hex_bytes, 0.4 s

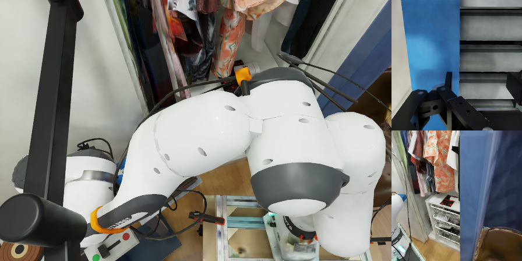R -303 801 155, 0 100 1, 59 1 -81, 68. Camera 968, 0 89 45, 100 0 0

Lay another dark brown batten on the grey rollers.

9C08284FF8008008003BF
